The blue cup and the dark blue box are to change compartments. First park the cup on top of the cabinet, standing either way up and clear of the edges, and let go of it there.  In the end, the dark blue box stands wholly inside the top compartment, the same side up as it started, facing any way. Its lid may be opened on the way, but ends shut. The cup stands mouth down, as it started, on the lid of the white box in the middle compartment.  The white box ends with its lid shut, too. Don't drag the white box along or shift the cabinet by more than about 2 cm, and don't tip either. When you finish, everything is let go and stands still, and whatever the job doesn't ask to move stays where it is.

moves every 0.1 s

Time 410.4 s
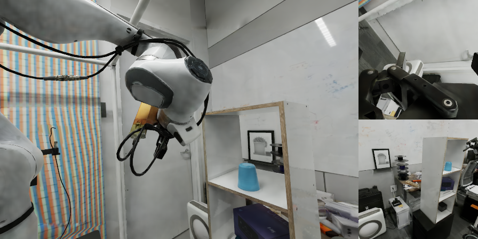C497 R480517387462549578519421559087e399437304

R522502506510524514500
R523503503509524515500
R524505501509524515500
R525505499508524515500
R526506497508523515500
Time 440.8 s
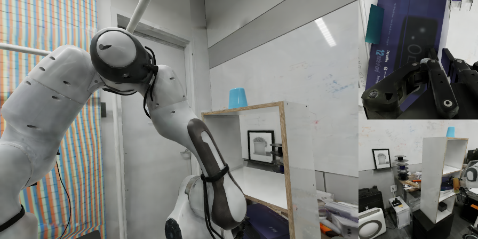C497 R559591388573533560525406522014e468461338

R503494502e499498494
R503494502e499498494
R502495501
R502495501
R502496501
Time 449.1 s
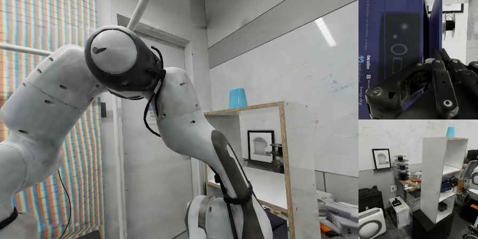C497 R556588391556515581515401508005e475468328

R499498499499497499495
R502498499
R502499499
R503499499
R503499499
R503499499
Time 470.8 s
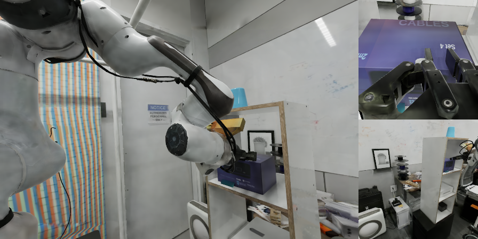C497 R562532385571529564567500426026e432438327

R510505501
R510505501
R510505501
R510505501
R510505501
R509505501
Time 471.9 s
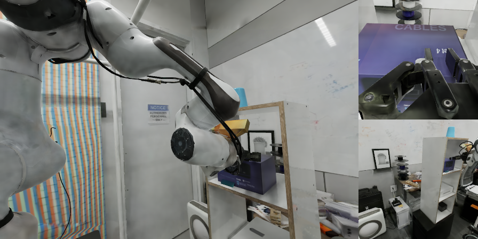C497 R565532385571526565567500426026e436439327

R497505500
R497505500
R497505500
R497505500
R497505500
R497505500
R490492494
R482479489
R470474482
R459469475
R451465472
R457467479
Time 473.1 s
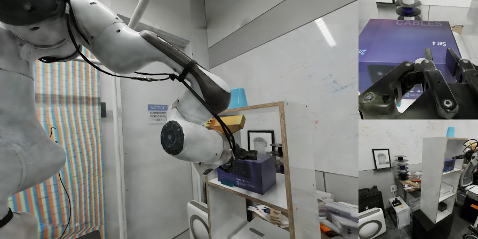C497 R560530380571529564567500426026e428437327

R455465480
R454464481502498499500
R451463478503498499500
R459467483503498498500
R460452486504498498540
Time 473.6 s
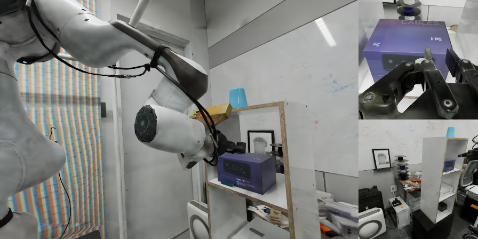C497 R548522371571529564567499426027e409435327

R460437490504498498540
R466420495504497498540
R472433499504498498540
R476431503503499499540
R479431504502499500531
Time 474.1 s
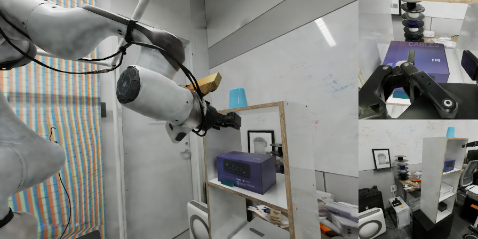C497 R542501369570526567569499428070e392436326

R482424504502499500522e454513490
R491418508502500500512e465510490
R498417513503500499500
R508437520
R514458523
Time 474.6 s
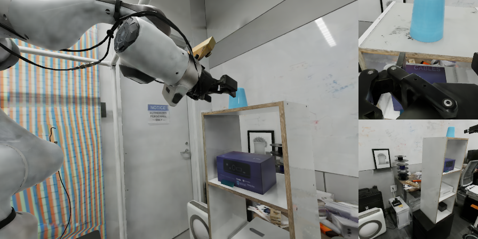C497 R541477373569524569571499429087e384438325

R518476523
R518486522
R517489519
R514489516
R511487514
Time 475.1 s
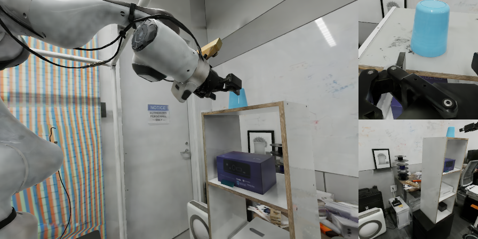C497 R547476380568525569571499430087e391437325

R508486512
R507486512
R506486511
R505486511
R504486510
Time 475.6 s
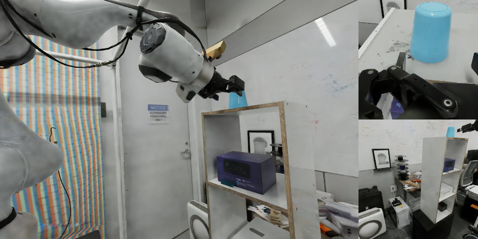C497 R550476382568526569571500430087e395436326

R502486508
R500485506
R499485504
R498485504
R497485504
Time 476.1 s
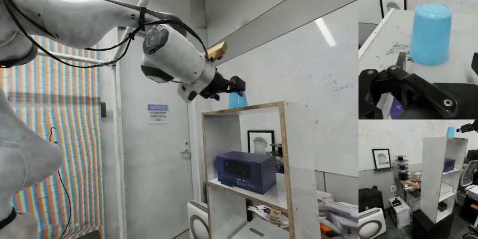C497 R551476383568526569571500430087e396436326

R497485504
R497487503
R496491502
R496495500
R497498499
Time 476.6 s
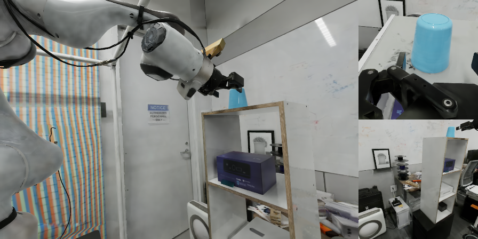C497 R551472385569524568570500429087e396436326

R497500499
R498502499
R498503499
R498503499
R498503499
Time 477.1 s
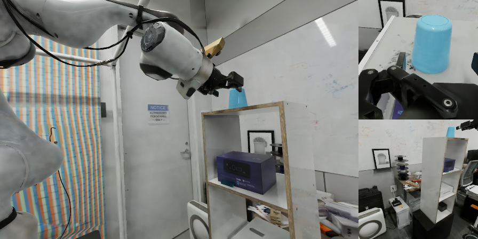C497 R551472384569524568570500429087e395436326

R498502499
hold
hold
hold
hold
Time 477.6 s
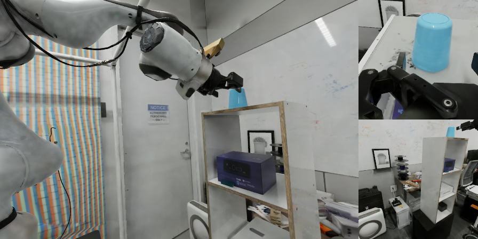C497 R551472384569524568570500429087e395436326

hold
R508502507
R515503514
R523504521
R531504525
R530502520
R531501518
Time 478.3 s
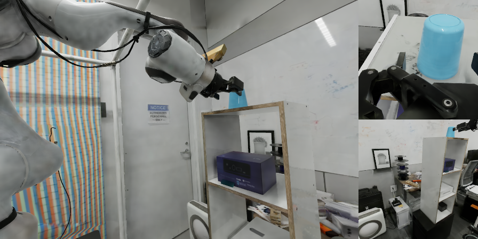C497 R554474391568525568570501429087e400435327

R530500515
R528499514
R525499513
R523499512
R521499511
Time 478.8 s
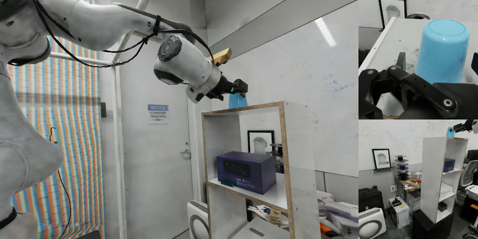C497 R559475395568525568570502429087e407435328

R520499510
R520499510
R519499510
R518499508
R515499506
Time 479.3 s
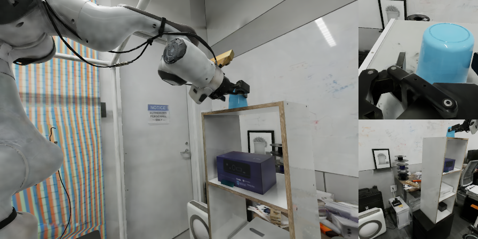C497 R562475397568525568570502429087e410435329

R513498504
R512498503
R511498503
R511498503
R510499503
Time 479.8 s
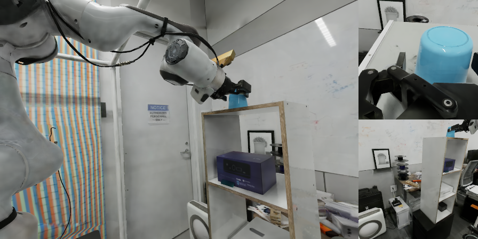C497 R563475398569524568570501429087e412435329

R507500503
R504500502
hold
hold
R498499499
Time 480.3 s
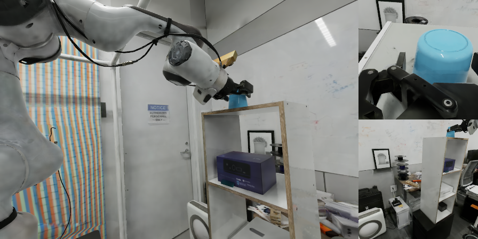C497 R565475398569524568570500429087e414435329

R498499499
R498499499
R498499499
R498499499
R498499499
R498500499
R498500499
R498500499
R498500499
R498501499
R498502499
R498502499
R498502499
R499502499500500501460
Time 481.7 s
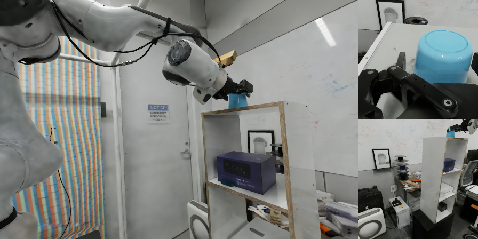C497 R565475398569524568570500429086e414435329

R499501499500500500460
R499500500500500500460
R500500500500500500460
R500500500500500500460
R500500500500500500460
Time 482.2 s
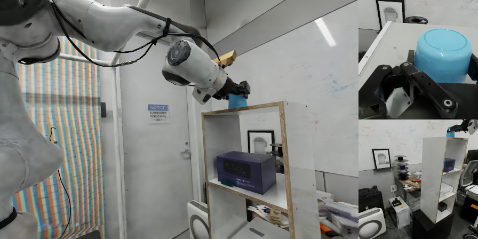C497 R565475398569524568570500429066e413435329

R500500500500500500460
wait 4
R494490495
R489479490
R478479481
R469483473
R461491468
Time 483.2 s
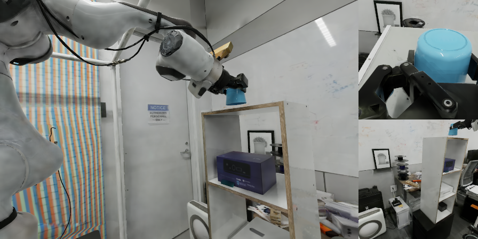C497 R560469393571524566568499427066e406435328

R467497477
R465499477500497501490
R463499476500497501490
R460499472500497501490
R467499478500497501490
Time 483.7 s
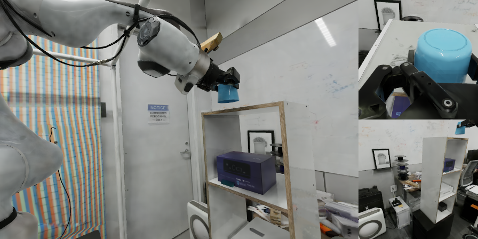C497 R549468382571524566568499427066e392436326

R466505478501497501490
R465511478500496501490
R463517475500496501490
R470528480500497501490
R478537487500497501490
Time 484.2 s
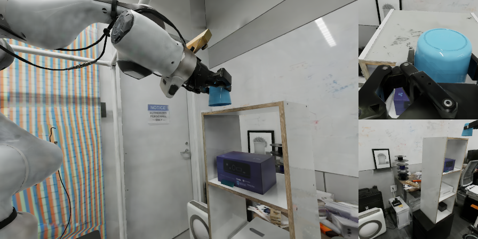C497 R539473373571525566568500426066e381440324

R485544494500497500490
R492534498500496499490
R497534500500496499490e510496494
R500535501501497498490
R502541502501497498490
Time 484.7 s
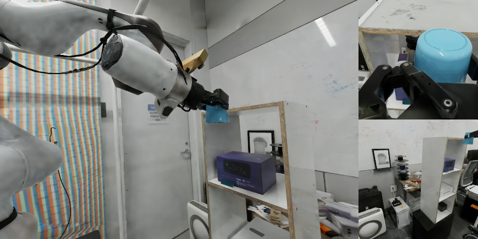C497 R536488370571525566568500426066e380440323

R503533504501497499490
R505535504501496499490
R506536504501497498490
R506542504501497498490
R506534503501497498490
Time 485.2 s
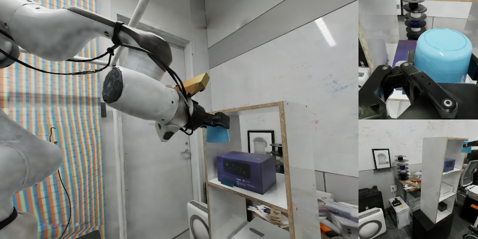C497 R535504371570526566568501427066e386438323

R506535502501497498490
R508536500501498498490
R508541500
R508533500
R508535500
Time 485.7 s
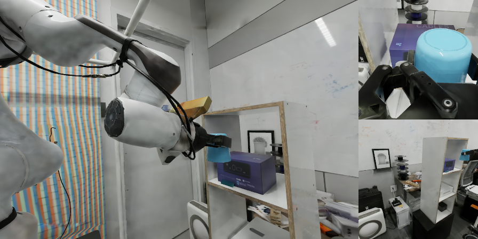C497 R535518370570526566569501427066e395436324

R508537500501498498490
R508542500501498497490
R508534500501498498490
R509537499
R509538499
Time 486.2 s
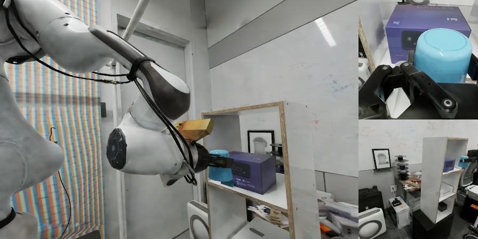C497 R535532370569527567569501428066e406435325

R509543499501499497490
R509535499501500497490
R509538499
R509540499501500497490
R509544499501499497490
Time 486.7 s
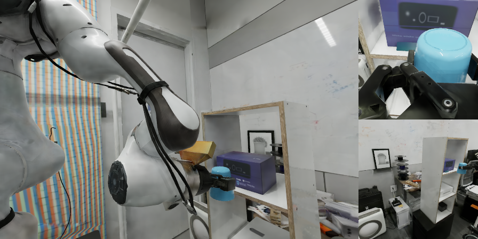C497 R535545370569527567569501428066e418435325

R510536499
R511538498
R513540499
R514545499501500497490
R514537499
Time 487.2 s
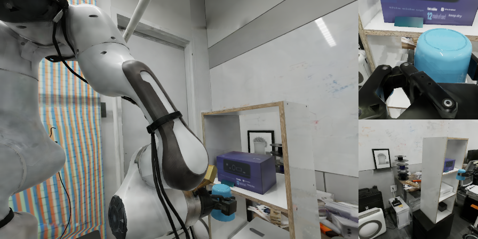C497 R535561370569527567570501428066e435438324

R514541499
R514543499
R513547499
R513539498
R513542498
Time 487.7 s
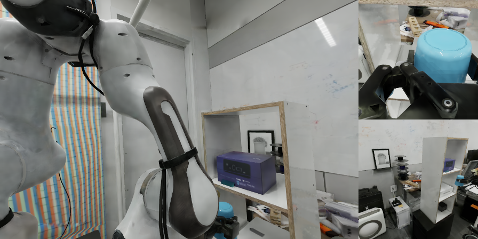C497 R535575369569527567570501428066e450446322

R513544498e551535500
R513549499501500497490e553540501
R512541500
R516542506
R521542511
